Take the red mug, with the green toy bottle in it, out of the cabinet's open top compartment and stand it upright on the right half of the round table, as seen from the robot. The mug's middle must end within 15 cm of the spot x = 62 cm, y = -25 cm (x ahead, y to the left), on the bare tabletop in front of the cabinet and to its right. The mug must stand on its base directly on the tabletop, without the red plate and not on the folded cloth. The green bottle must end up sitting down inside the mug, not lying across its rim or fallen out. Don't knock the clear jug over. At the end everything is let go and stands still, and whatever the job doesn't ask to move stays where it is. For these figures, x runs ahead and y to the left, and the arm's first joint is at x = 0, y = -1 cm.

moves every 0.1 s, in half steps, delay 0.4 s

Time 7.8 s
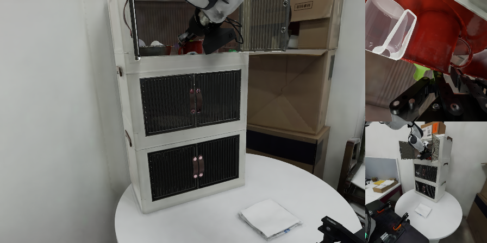C517 R500491485458537583424535446022e563438341

hold
R502500499498500501478
R502500499498500501478
R501500497498500501481
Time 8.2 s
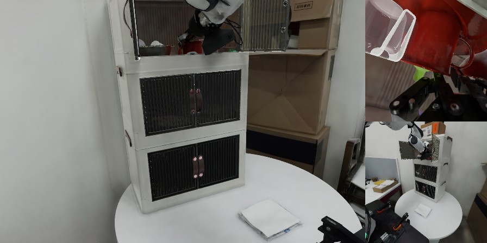C517 R499492486458537583424535445022e563438342

R500502496498500501490
R500502496498500501491
R500502496498500501491
R500502496
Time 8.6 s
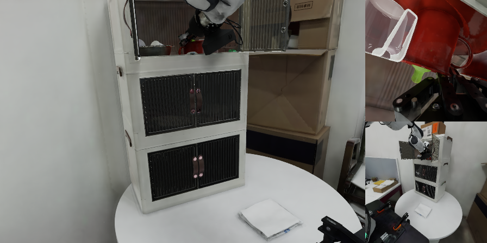C517 R500491486458537583424535445010e563438342

R500504496
R499504494
R499504494
R500486488502500496491
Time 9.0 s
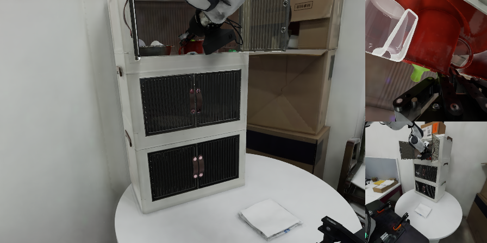C517 R500491486457537583423534445010e563438342

R501468483505500492491
R503448475507500489491
R506432468509500485492
R509414461511500484492
R513402457513500483492
